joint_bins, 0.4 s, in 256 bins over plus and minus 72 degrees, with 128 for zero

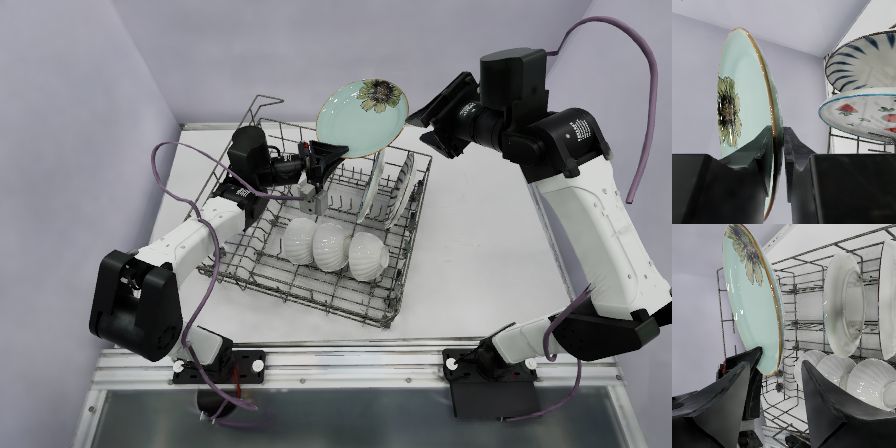R joints 27 85 112 -57 6 61, 348 -113 411, 80 29 -52, -23 -65 -72, 44. L joints -22 86 60 24 59 72, 361 26 322, 17 -99 -1, -33 -4 -94, 6. Camera -111 43 856, 50 0 -87, -1 -100 0

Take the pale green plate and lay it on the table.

130 131 119 142 131 128 126 128 128 128 128 128 128 0
